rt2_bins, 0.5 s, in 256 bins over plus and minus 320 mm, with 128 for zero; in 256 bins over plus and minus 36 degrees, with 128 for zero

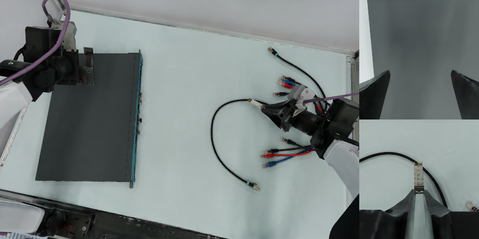R 448 -248 82, 45 84 -30, 89 -46 5, 13. L 425 340 137, 59 21 -78, 19 -97 -12, 88. Camera 155 -39 752, 29 7 -95, 20 -98 -1

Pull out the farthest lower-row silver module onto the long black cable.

0 127 128 125 128 130 129 255 128 128 128 128 128 128 0
